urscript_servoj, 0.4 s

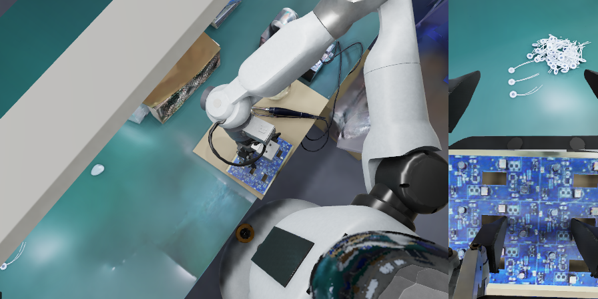R joints -136 -45 78 117 1 34 -65, 239 -189 28, -36 -3 -93, -9 100 0, 60. L joints 94 -9 -66 -99 -67 35 23, 541 461 226, 76 -29 -58, -36 -93 -2, 98. Camera 192 42 1032, 14 -18 -97, -80 -61 0
servoj([-2.3726, -0.7818, 1.3542, 2.0349, 0.0162, 0.5876, -1.1331]) # right
rq_move(99) # right
servoj([1.6366, -0.1586, -1.1537, -1.7312, -1.1686, 0.6110, 0.4073]) # left
rq_move(0) # left

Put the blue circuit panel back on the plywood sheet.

servoj([-2.4076, -0.7832, 1.3465, 2.0250, -0.0181, 0.5795, -1.1158]) # right
rq_move(60) # right
